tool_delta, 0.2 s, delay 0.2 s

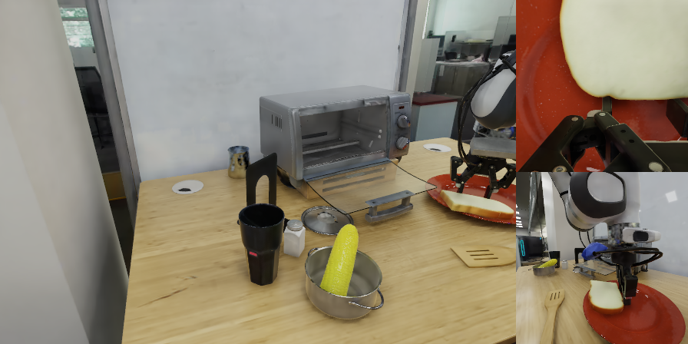R 540 386 694, 0 100 6, -92 -3 38, 56. Camera 407, -1 41 91, 100 3 0

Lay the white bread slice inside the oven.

R514504495498498502499
